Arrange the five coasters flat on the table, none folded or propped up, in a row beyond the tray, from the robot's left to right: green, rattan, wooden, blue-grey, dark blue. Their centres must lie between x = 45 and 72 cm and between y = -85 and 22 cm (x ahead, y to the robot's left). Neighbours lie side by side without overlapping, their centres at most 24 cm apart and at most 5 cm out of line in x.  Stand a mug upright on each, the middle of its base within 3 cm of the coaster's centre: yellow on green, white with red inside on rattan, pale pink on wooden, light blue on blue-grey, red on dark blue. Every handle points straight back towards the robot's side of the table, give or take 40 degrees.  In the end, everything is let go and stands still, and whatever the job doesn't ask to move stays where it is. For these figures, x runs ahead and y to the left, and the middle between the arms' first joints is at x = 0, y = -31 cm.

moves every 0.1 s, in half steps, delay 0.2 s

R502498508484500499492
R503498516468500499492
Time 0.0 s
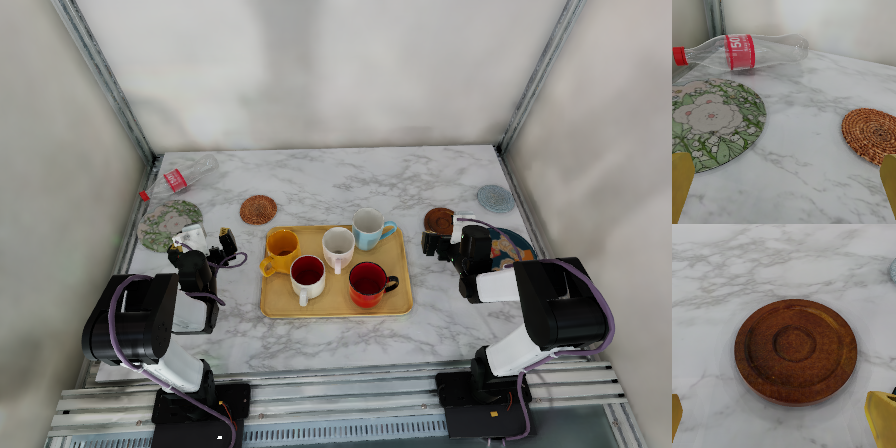C557 R577713385499549587600501500093 L420700377476523594596490527093

R505490530452498498486
R506482534442498497490
R509494524430498497485
R508522508418496496489
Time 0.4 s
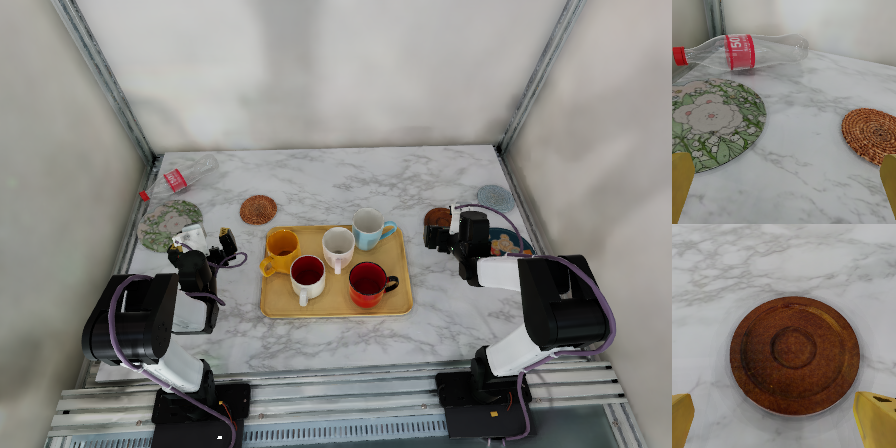C557 R578709391500562579600500499076 L420700377476523594596490527093

R508546494410496498485
R509550486408496498490
R509542484420496498489
R507534486430496499494
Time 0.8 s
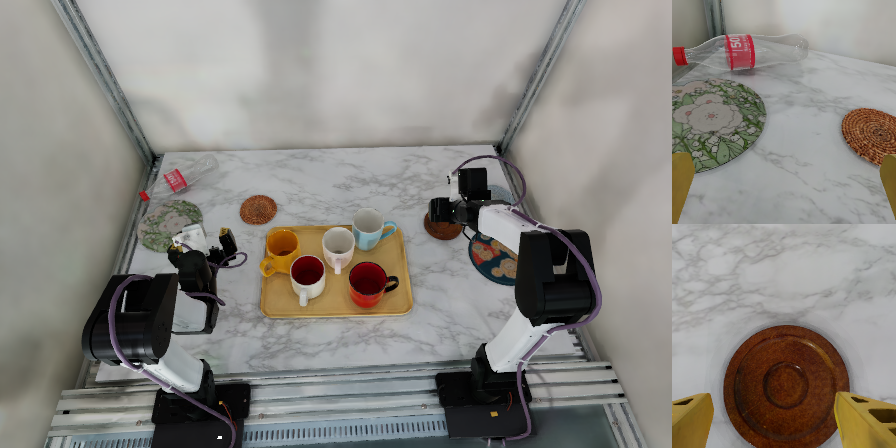C557 R579708400502581558600498500059 L420700377476523594596490527093

R507532476446498502500
R505528476460498502500
R503520470472498503500
R501512476480498503500
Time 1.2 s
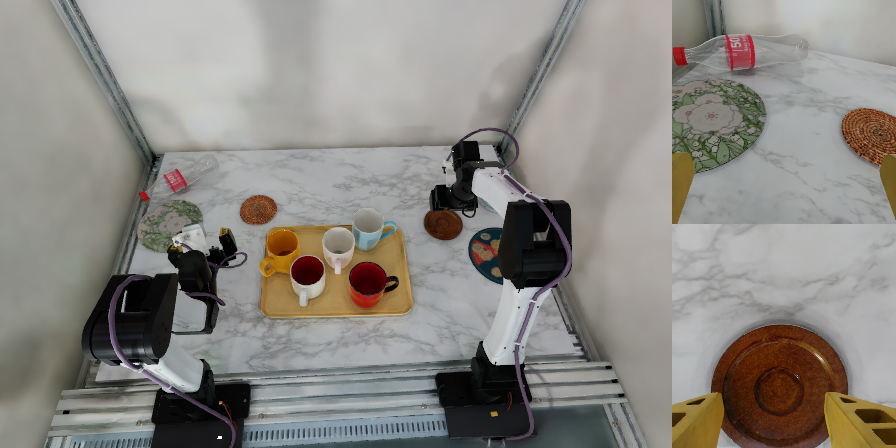C557 R580711404503594533600496501051 L420700377476523594596490527093

R499506484488498503500
R501504488490498504500
R500504490492498504500
R500504492492500504500
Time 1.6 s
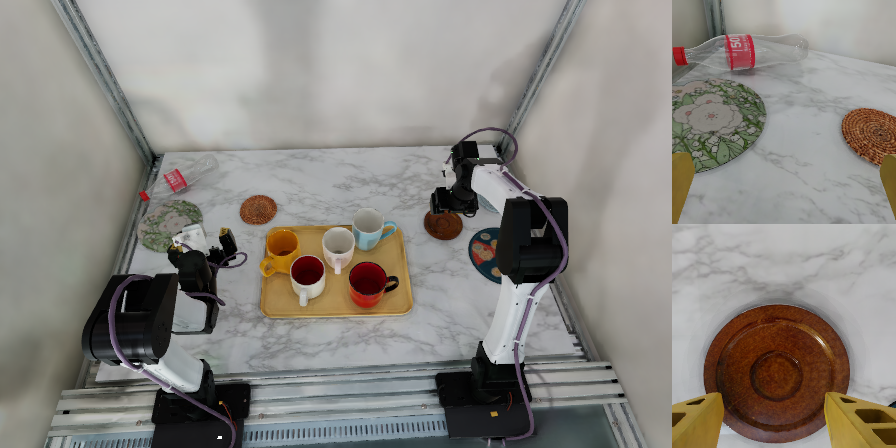C557 R581712402503596528600496502051 L420700377476523594596490527093

R500502494494500502500
R498502496
R498502496
hold
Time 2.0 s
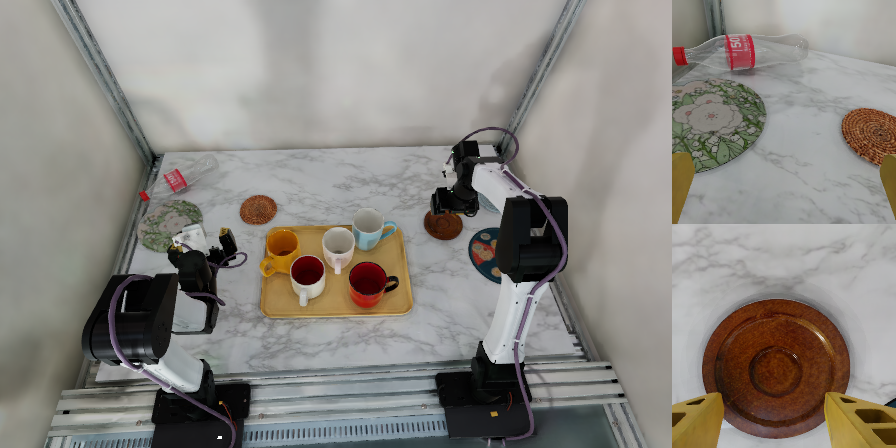C557 R581713401502597525600497502051 L420700377476523594596490527093

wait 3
R500512504
R502528504
R502544504
R502554504
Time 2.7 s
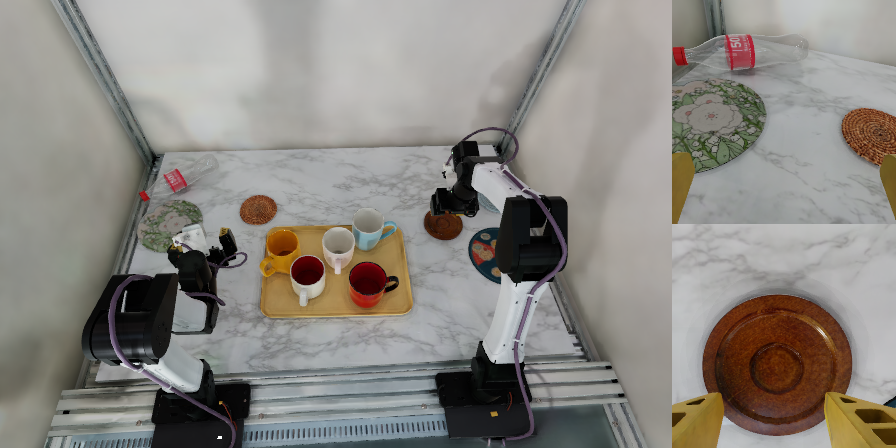C557 R581714400502597524600498502051 L420700377476523594596490527093

R502558502
R502558502
R502554506
R502552508
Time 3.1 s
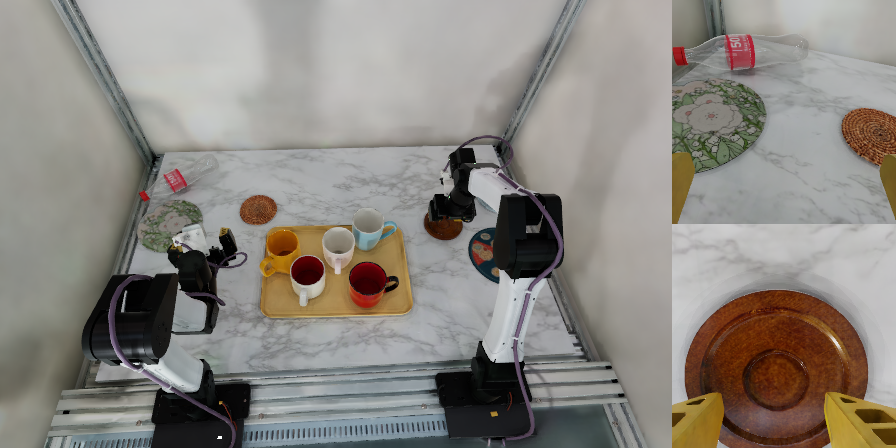C557 R581721400502597522600498502051 L420700377476523594596490527093

R502546508
R502550500
R498550492
R493552488494500500500
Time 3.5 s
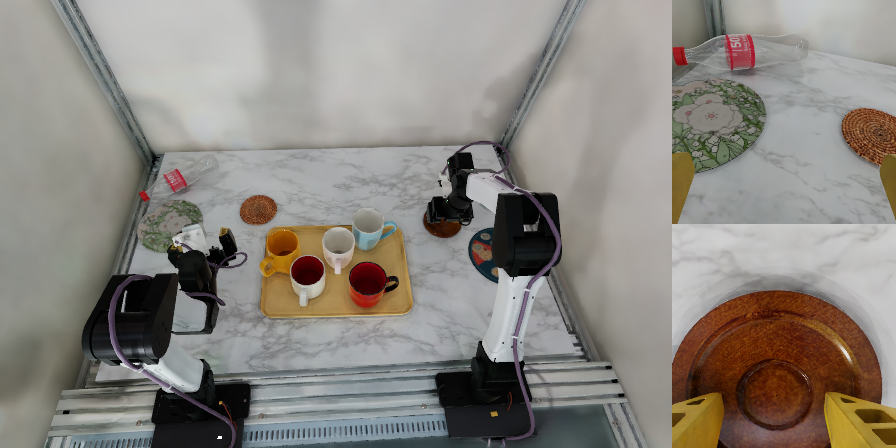C557 R580723403501596528600498502051 L420700377476523594596490527093

R480554491494498500500
R470554495494498500500
R456554502496496500500
R440554507496496500500
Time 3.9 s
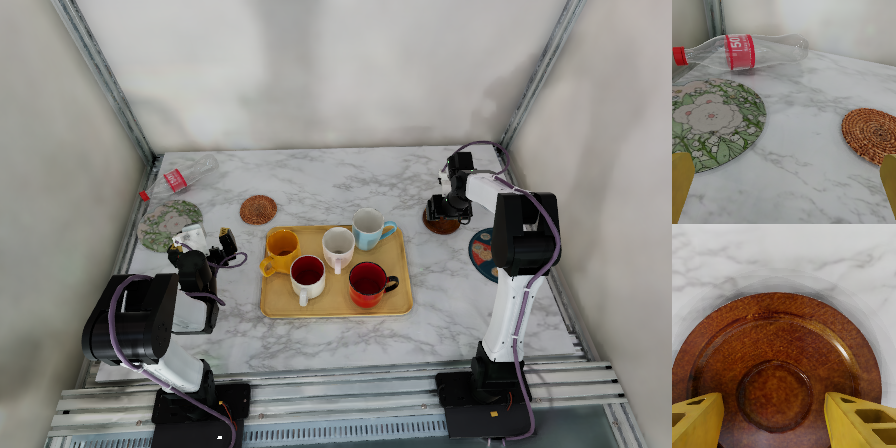C557 R580723406501595532600498502051 L420700377476523594596490527093

R430556509496496500500
R430556507496498500500
R432554505494500500500
R434548503494500500500
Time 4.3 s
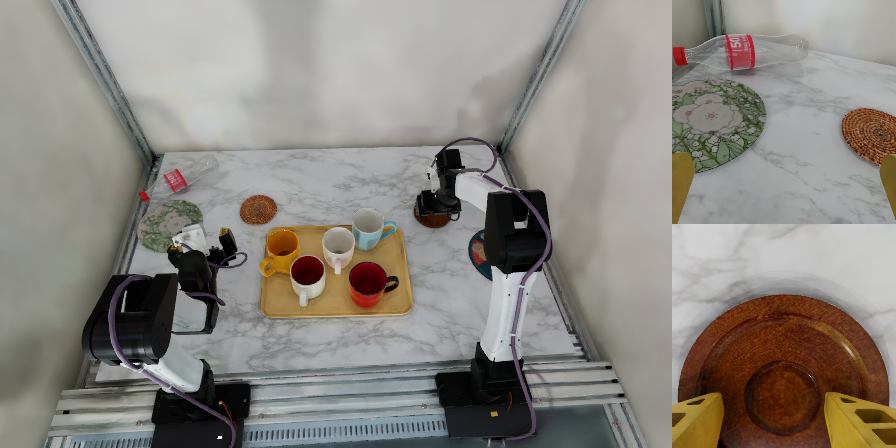C557 R572723412499593537600498507051 L420700377476523594596490527093

R434546501494500500500
R432548501494500500500
R432548503496502498500
R432546505496502498500
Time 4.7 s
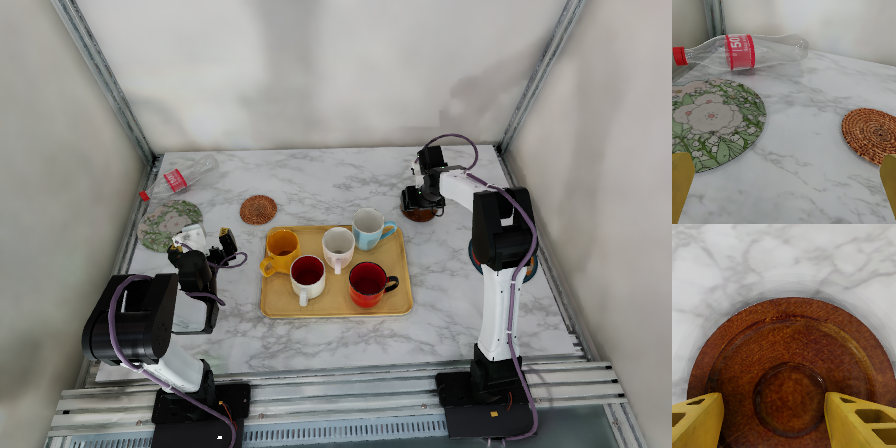C557 R561723417497591541599498510051 L420700377476523594596490527093

R432546503498502498500
R434550501498502498500
R432548499498502500500
R432552499498502498500
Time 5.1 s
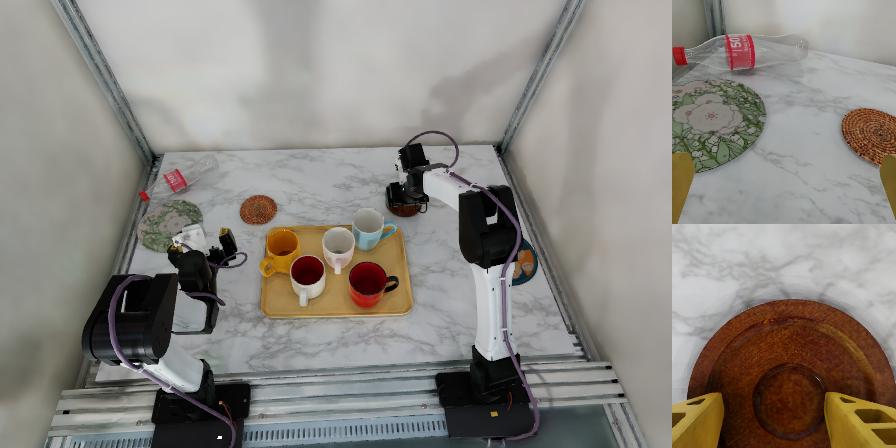C557 R550723422496589546599498513051 L420700377476523594596490527093

R430552497498502498500
R428552495498502498500
R430550491496502498500
R430548489496502498500
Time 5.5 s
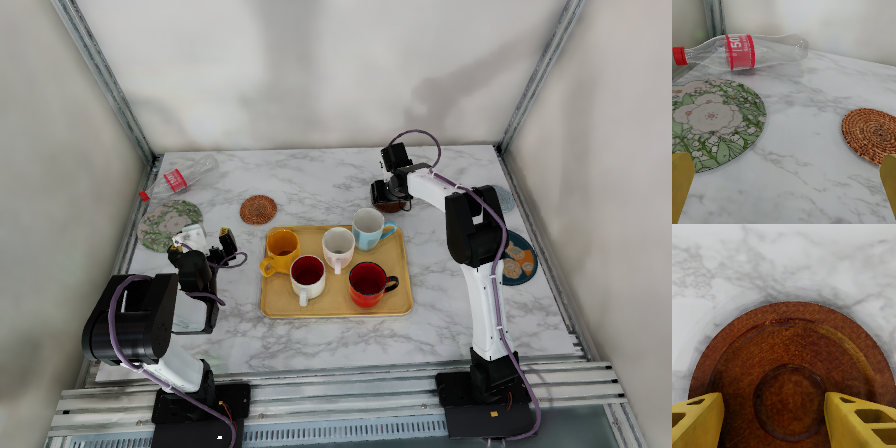C557 R539723425494586550599499515051 L420700377476523594596490527093

R431546485496502498500
R431546481496502498500
R431548477496502496500
R431546475498502496500
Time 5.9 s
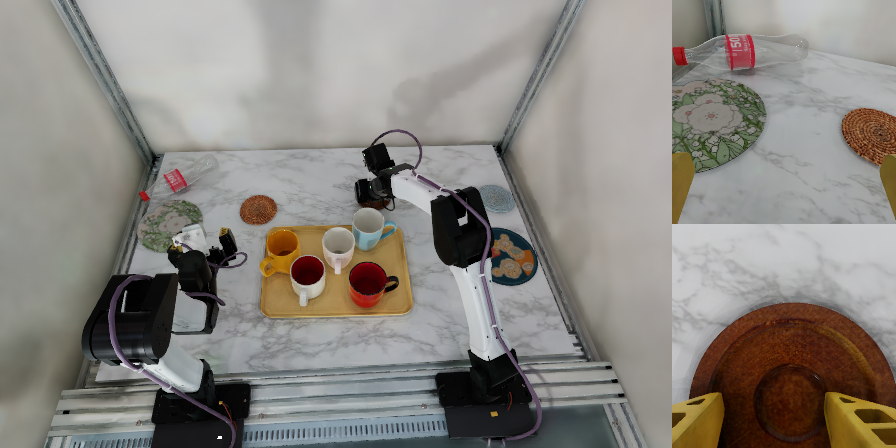C557 R527723427491584553598500517051 L420700377476523594596490527093

R433544471
R433542467498502496500
R436542465498502496500
R440544461498502496500
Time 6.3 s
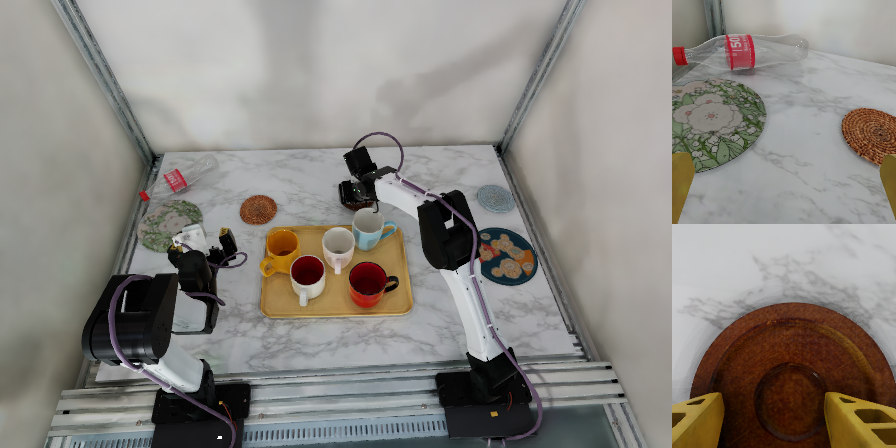C557 R515723426489582556598500520051 L420700377476523594596490527093

R461544470498504496500
R467544469498504496500
R471544471498506496500
R471544471498504494500
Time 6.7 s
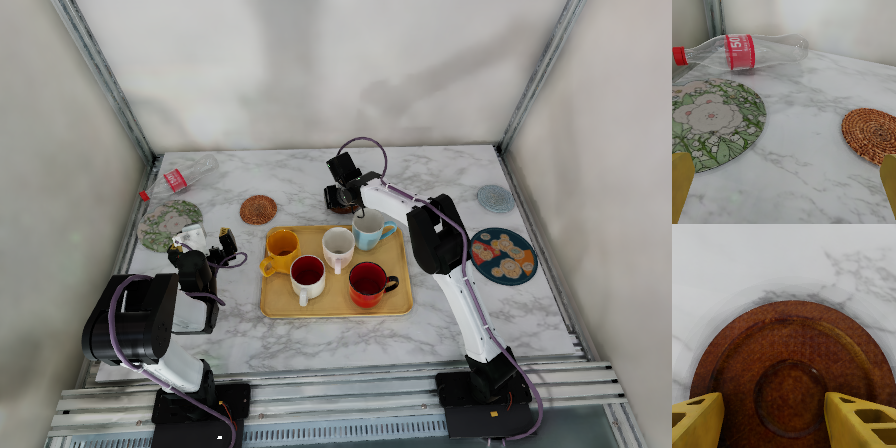C557 R506723422487581557597500522051 L420700377476523594596490527093

R475544471498504494500
R479544471498504494500
R485544473498504494500
R489548475498504494500
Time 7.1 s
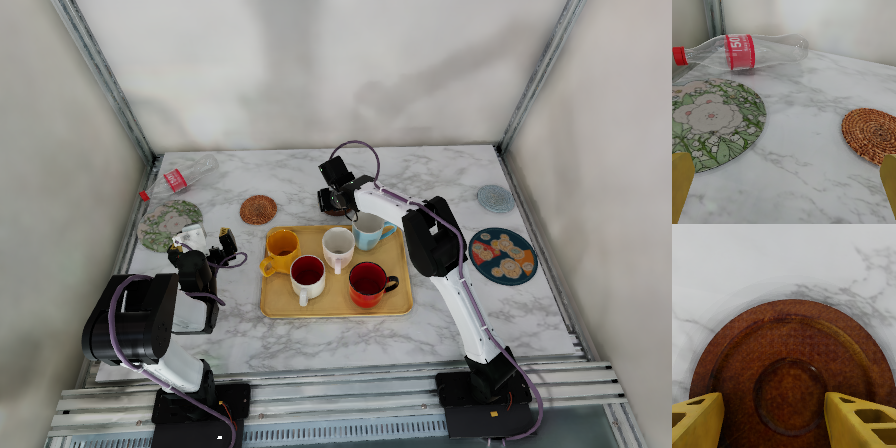C557 R501723420486580558597500523051 L420700377476523594596490527093

R491548476498506494500
R493548476498506494500
R493550476498506494500
R493550474498504494500
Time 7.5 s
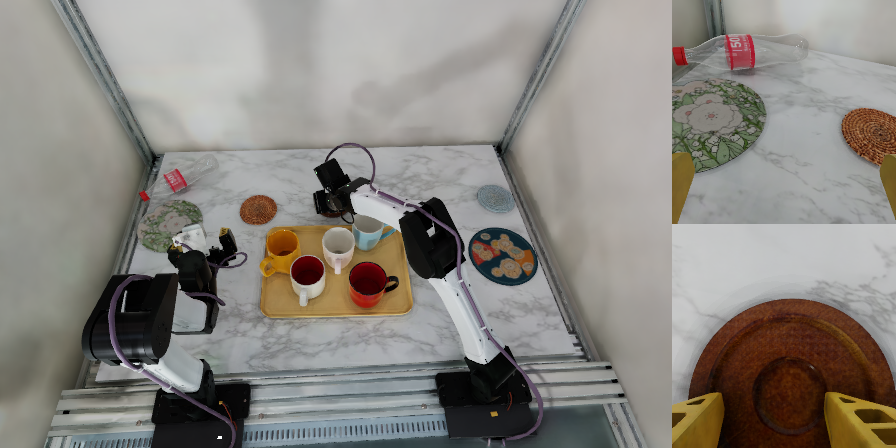C557 R499723418486580558597500523051 L420700377476523594596490527093

R497552476496504494500
R501552476496504494500
R503552476494504494500
R505552476494504494500
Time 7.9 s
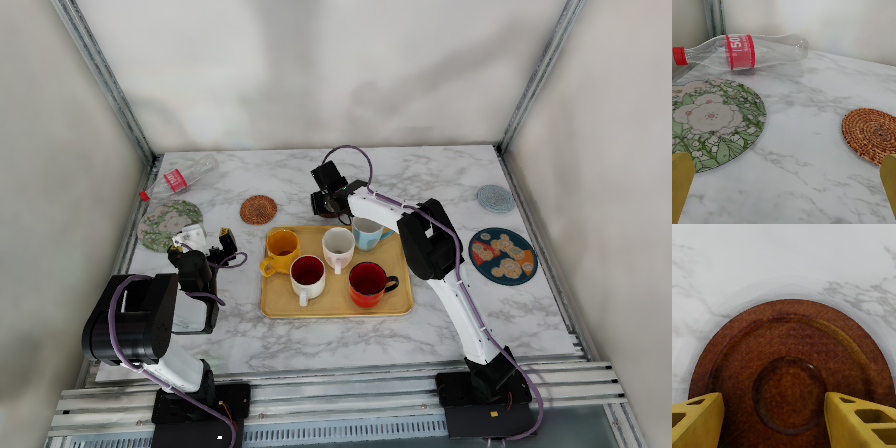C557 R497723418485579560597500524051 L420700377476523594596490527093

R500500500500500500500
hold
hold
hold
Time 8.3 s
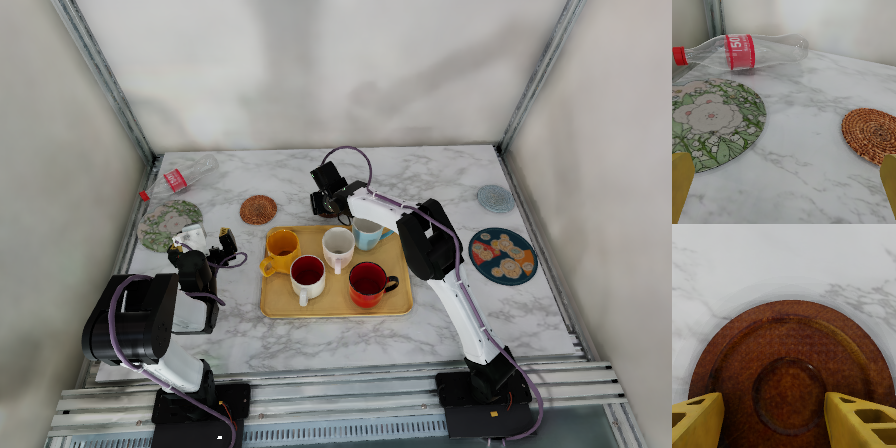C557 R497723418485578561597500523051 L420700377476523594596490527093

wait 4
R500482498
R500460498
R500422500
R496384504
R506354510506500506500
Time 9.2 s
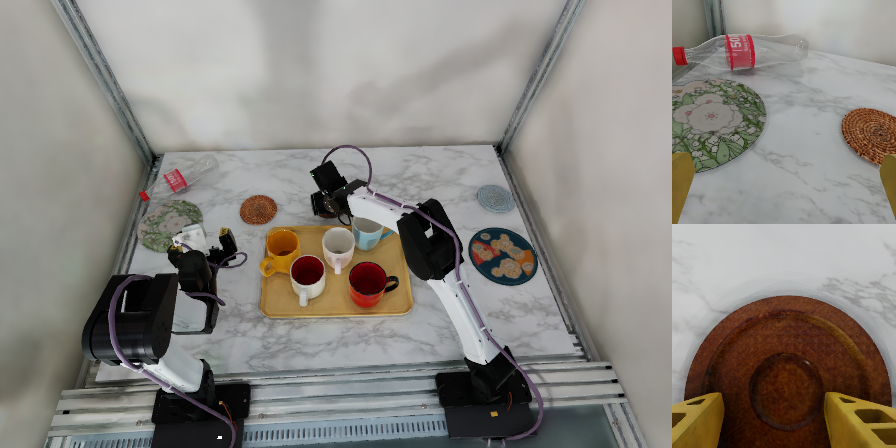C557 R498722417487581558597498524051 L420700377476523594596490527093

R522342509508502506500
R574372507504504504500
R620388509504506504500
R653402517506508506500
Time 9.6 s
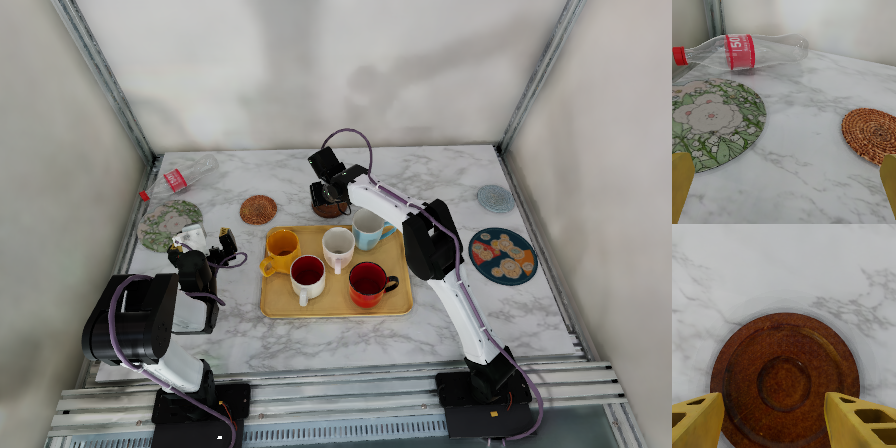C557 R499712417488583555597498524051 L420700377476523594596490527093

R665416521508508504500
R651428523510504506500
R635432522512500507500
R629430524514498509495
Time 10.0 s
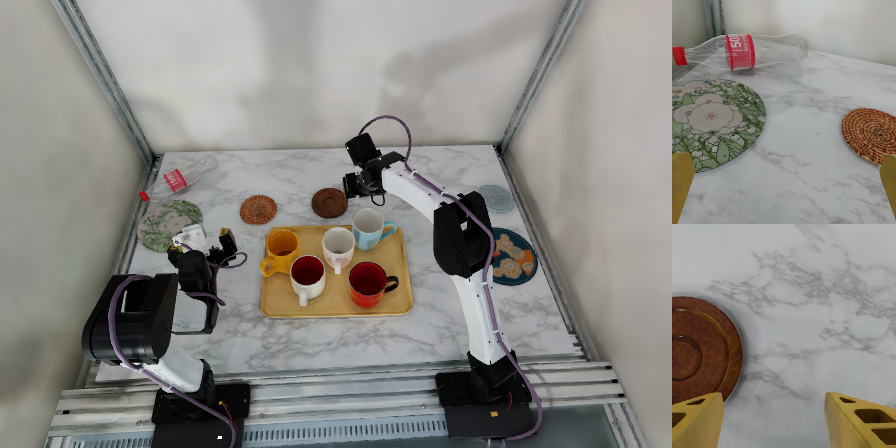C557 R528708418495587550599497515051 L420700377476523594596490527093

R631426526516498507495
R635424528516498507495
R635426526516498505500
R637432522514498505500
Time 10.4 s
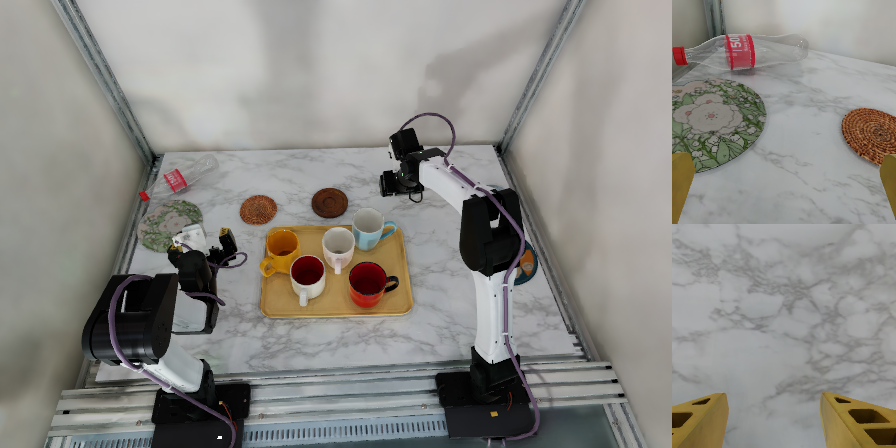C557 R549708418497589546599498512046 L420700377476523594596490527093

R638438514512498503500
R638442510510498502500
R638440508508496500500
R638436512508496500500
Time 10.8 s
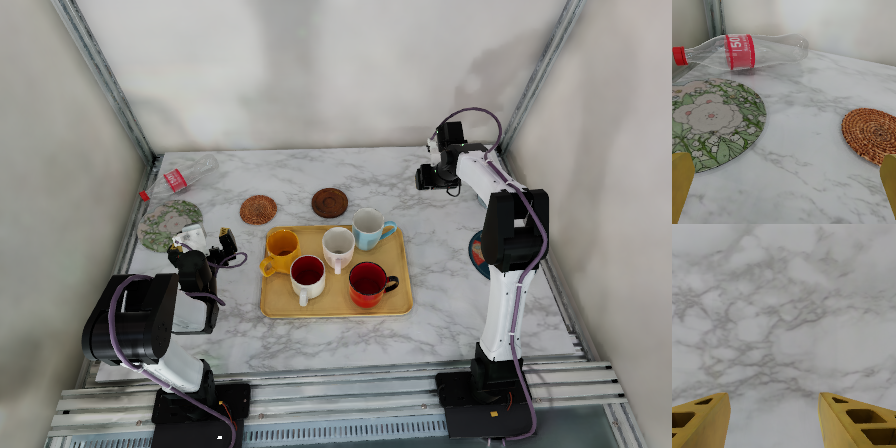C557 R577707421498590544600499506045 L420700377476523594596490527093

R637436520510496498500
R637460520506496498500
R636492514498496498500
R618526507490494500495
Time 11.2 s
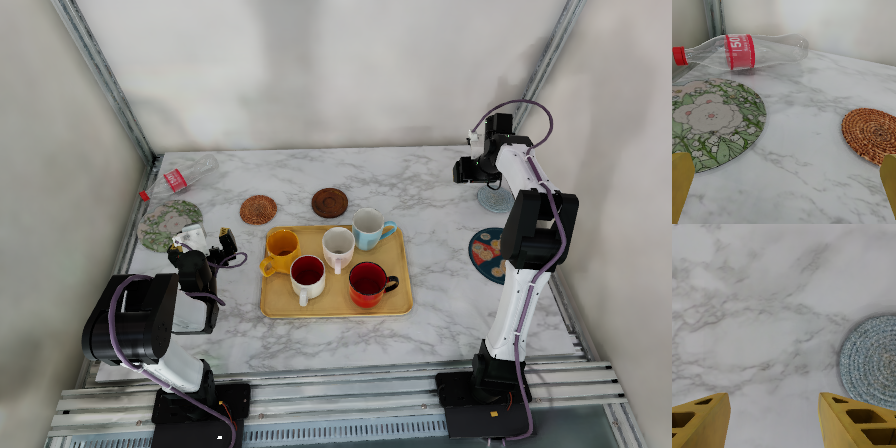C557 R602699424501589546600498502045 L420700377476523594596490527093

R602542505490494500495
R570550503490492502500
R548554504490492502500
R530546507494492500500
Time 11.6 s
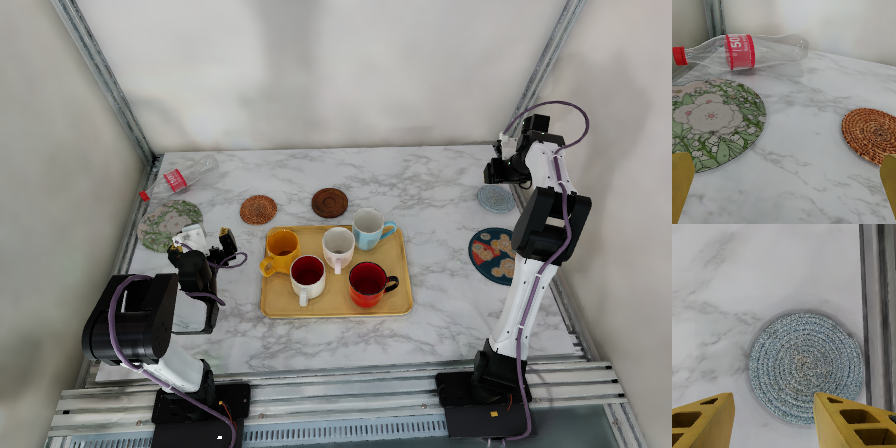C557 R621708424502592539600498500040 L420700377476523594596490527093

R522536509496494500500
R516518509
R516504511504496498500
R514492511506496498500
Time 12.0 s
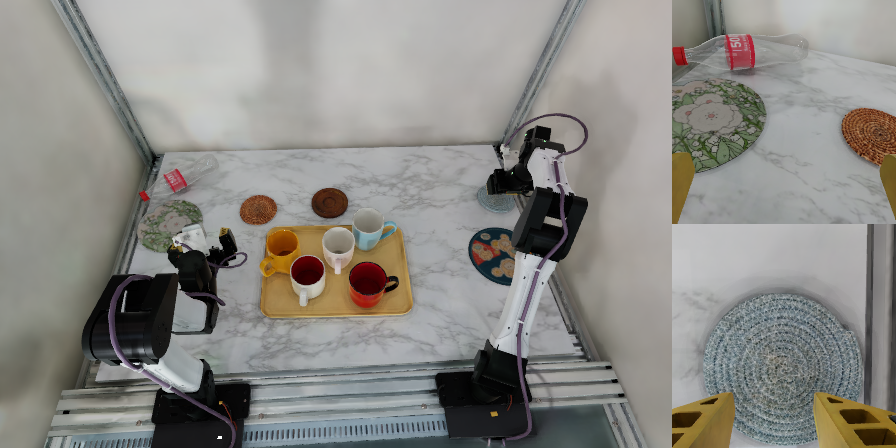C557 R624717423500595532600499502040 L420700377476523594596490527093

R514486511508498498500
R511486513508498498500
R510484510508498498500
R509484512508498498500
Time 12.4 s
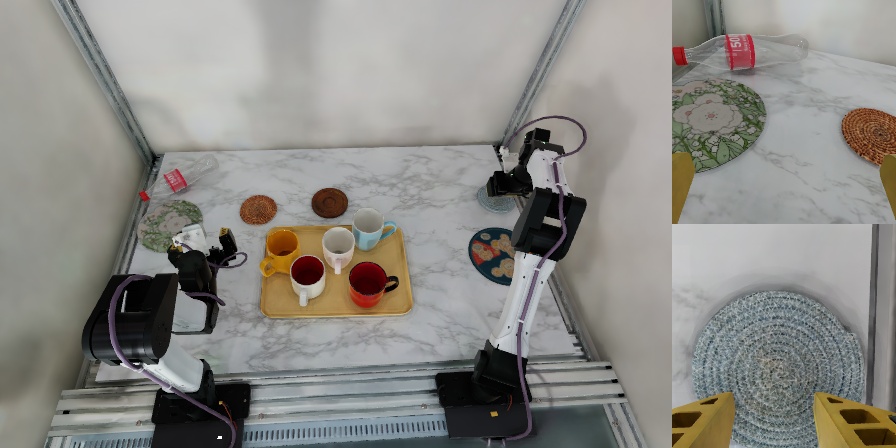C557 R625719423500595531600499503040 L420700377476523594596490527093

R510486510508498498500
R509486512508498498500
R507484512508500498500
R503486512508500498500
R501486512506500498500
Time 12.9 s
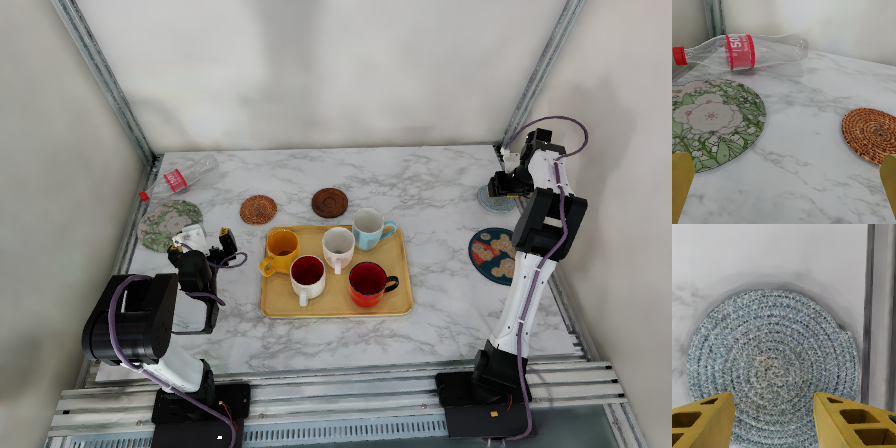C557 R626719423500595532600499503040 L420700377476523594596490527093

R500488510
R500488506
R500492504
R498494502
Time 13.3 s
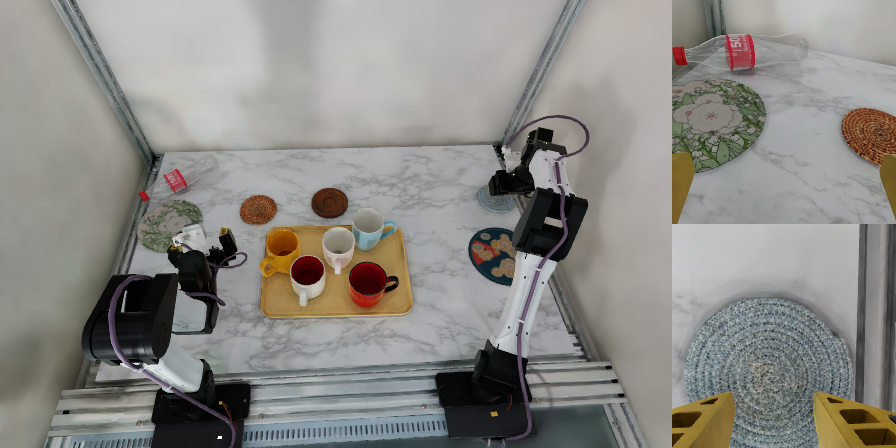C557 R626718424500594533600499503040 L420700377476523594596490527093

R498496502
R498496500
R498496500
R498496500
R498496500
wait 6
R504506500
R506520502
R506534502
R504550500
R500564494
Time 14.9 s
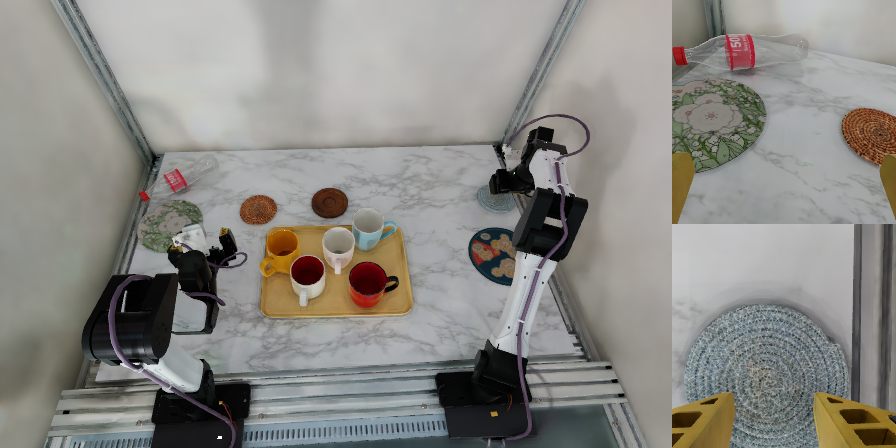C557 R627718425501594535600498503040 L420700377476523594596490527093

R500566492
R500560494
R500554496
R496550494
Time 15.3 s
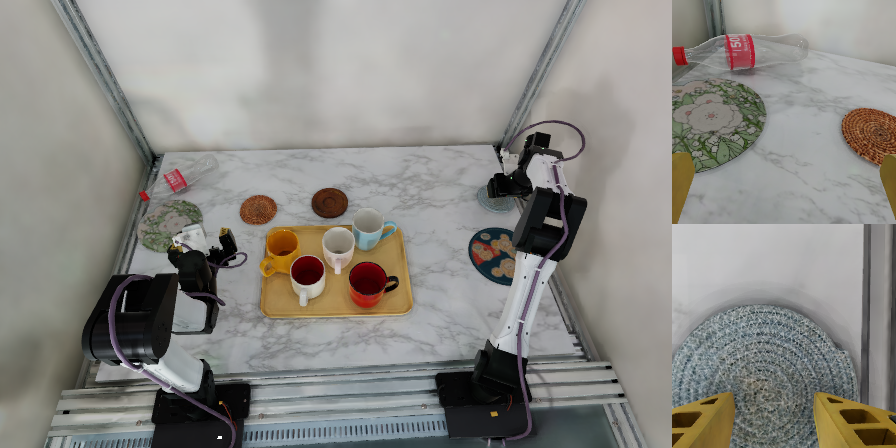C557 R627723425501593536600497503040 L420700377476523594596490527093

R488552489494500502500
R473550485490498504500
R461552476486498503500
R439550471484498503500
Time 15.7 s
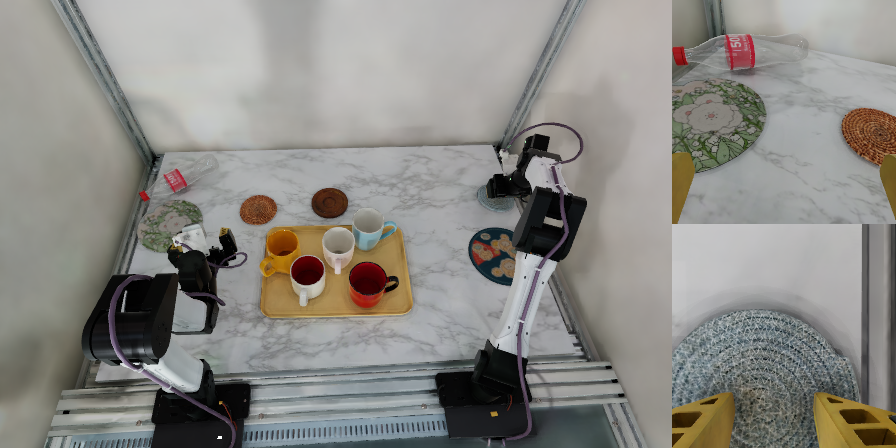C557 R627723427502592539600497504040 L420700377476523594596490527093

R419550468482496503500
R406552462478496503500
R406556460476498503500
R414554454476500503500
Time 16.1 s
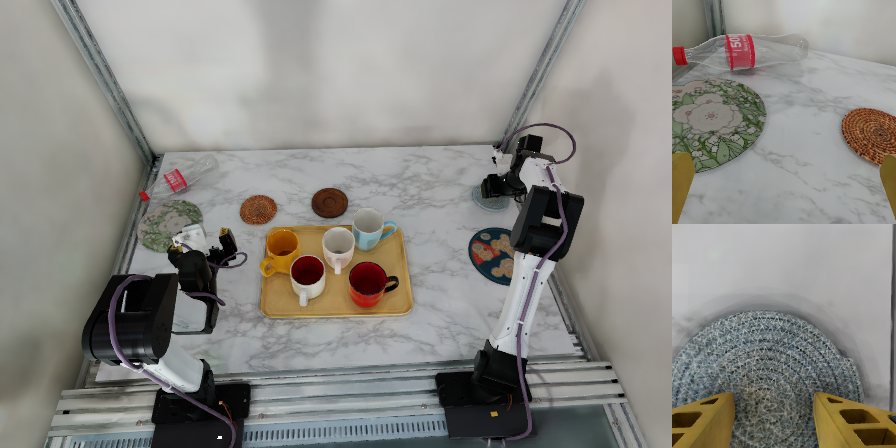C557 R621723427501591540600497506040 L420700377476523594596490527093

R420556450474500501500
R420556448474500501500
R418556446474500501500
R418554444474500501500
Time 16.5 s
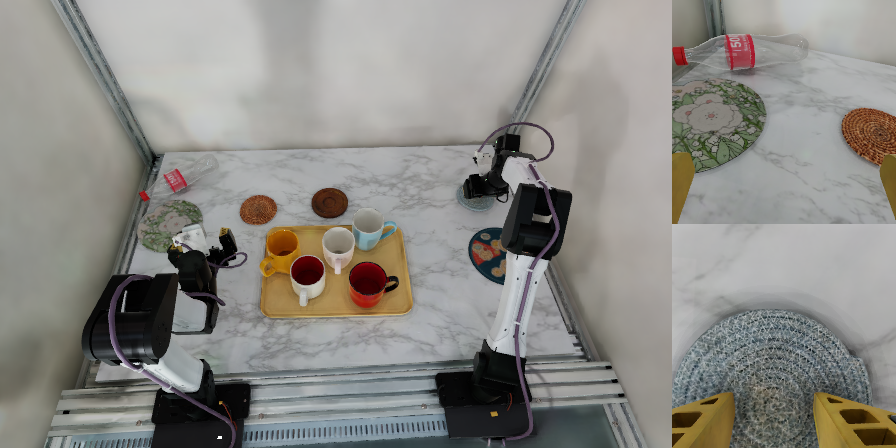C557 R607723427499592539599497510040 L420700377476523594596490527093

R418556444472500501500
R420556444472500499500
R423558442472500499500
R423556438472500497500
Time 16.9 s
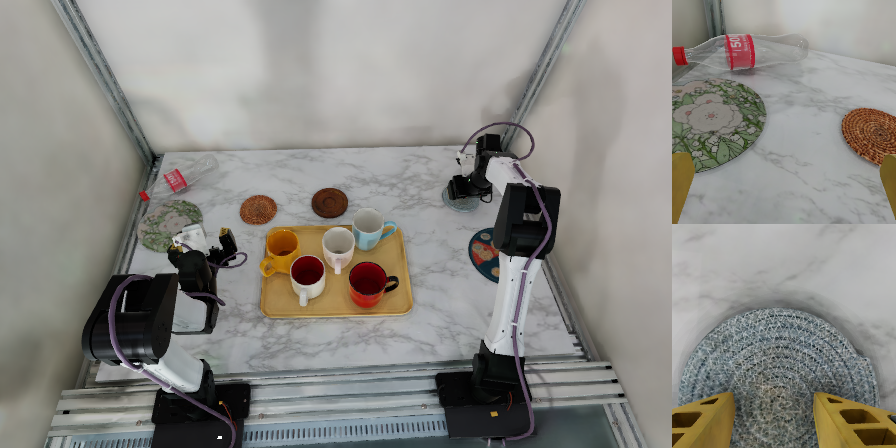C557 R595723426497592538599497514040 L420700377476523594596490527093

R425556439472500497500
R427556439474500497500
R427554439474500497500
R429554439474500497500
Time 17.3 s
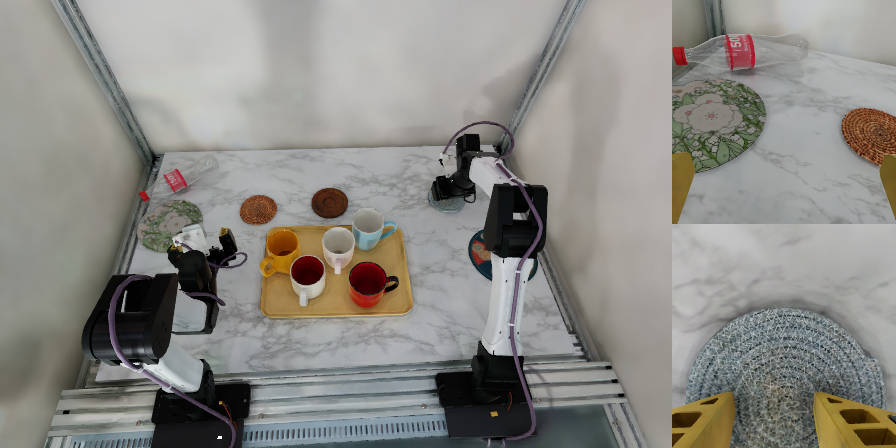C557 R582723425496593537599498517040 L420700377476523594596490527093

R429554441474498495500
R429556443474498495500
R430554445474498495500
R432552449474500495500
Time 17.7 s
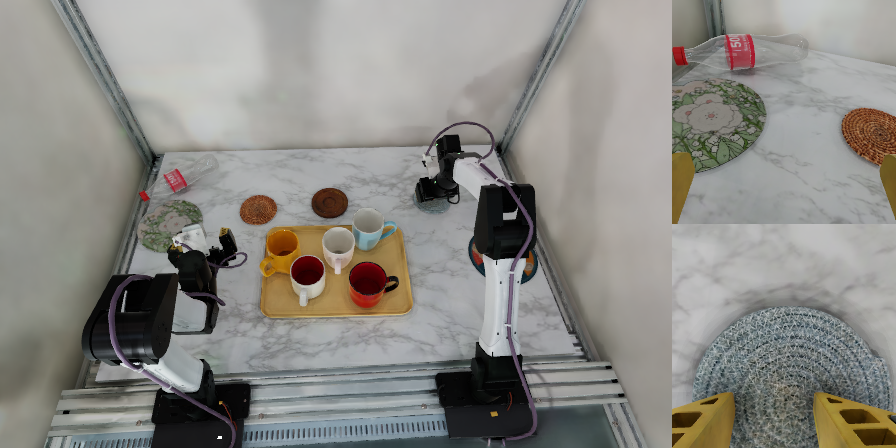C557 R570723424494593536598498520040 L420700377476523594596490527093

R436552451474500493500
R460552456474502493500
R468556463476504491500
R477560467478506491500
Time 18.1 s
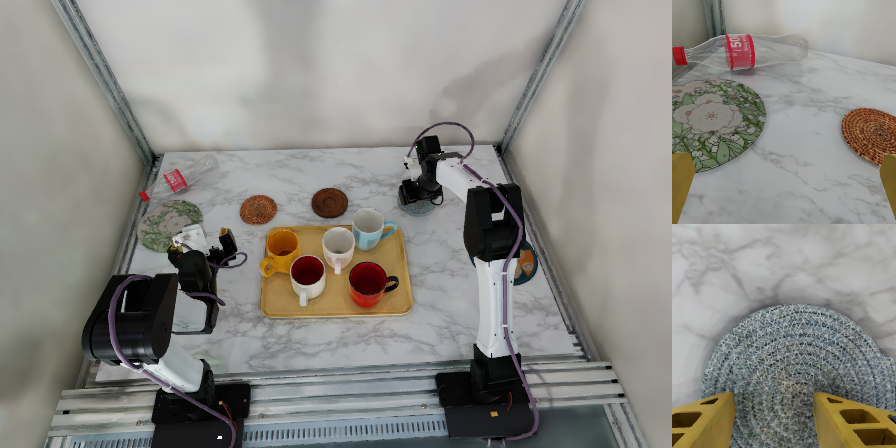C557 R558723420492594533597500525040 L420700377476523594596490527093

R477560469480506491500
R479560469480504491500
R481560469480502491500
R487564469480504491500
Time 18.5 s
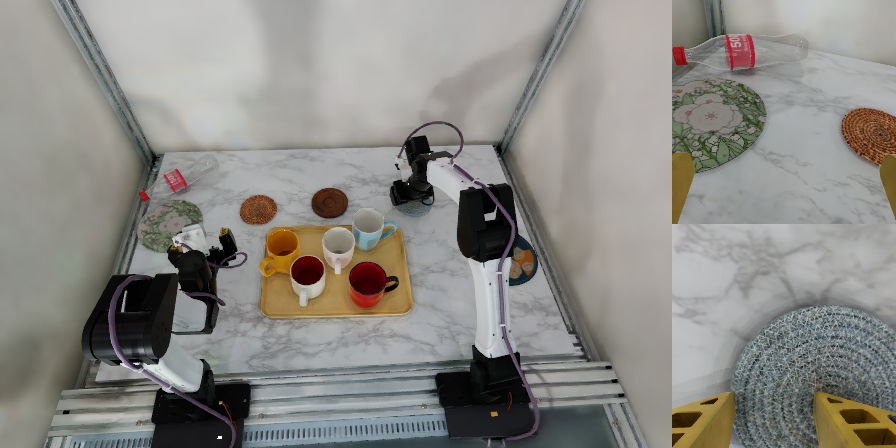C557 R553723420492594532597500525040 L420700377476523594596490527093

R491564468480504491500
R489564467480504491500
R491566468480502491500
R489566467480502491500
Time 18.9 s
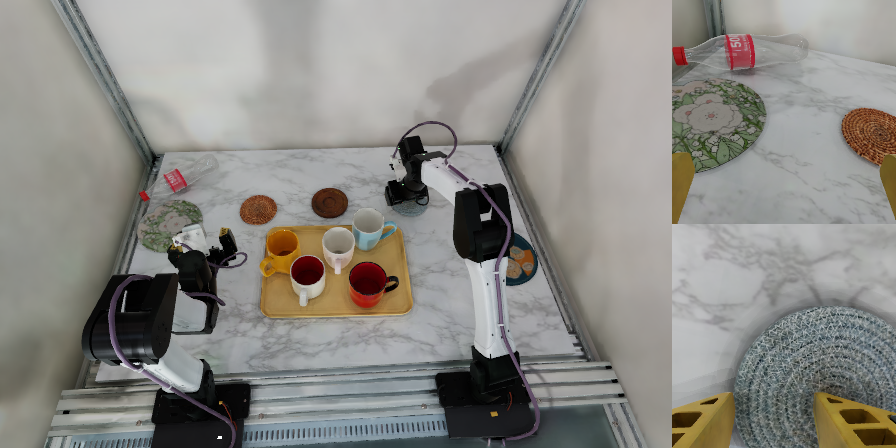C557 R550723420492594533597499525040 L420700377476523594596490527093

R489566467480502491500
R493566470480504491500
R497566468478504491500
R503566468478504491500
